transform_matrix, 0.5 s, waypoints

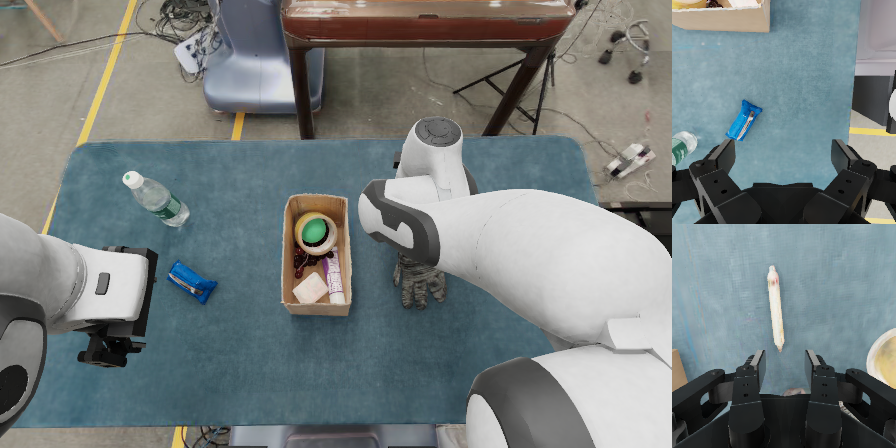R 595 -185 71, -1 -1 -100, -10 -99 1, 36. L 339 247 325, 4 -2 -100, -100 -1 -4, 85. Camera 247 -32 857, 39 1 -92, 0 -100 -1
right matrix: 0.995 -0.103 -0.006 0.595 -0.103 -0.995 -0.008 -0.185 -0.005 0.009 -1.000 0.071; gripper: 0.036
left matrix: 0.014 -0.999 0.037 0.339 -1.000 -0.015 -0.020 0.247 0.020 -0.036 -0.999 0.325; gripper: 0.085

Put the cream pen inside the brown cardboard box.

right matrix: 1.000 -0.020 -0.004 0.617 -0.020 -1.000 -0.001 -0.183 -0.004 0.001 -1.000 0.054
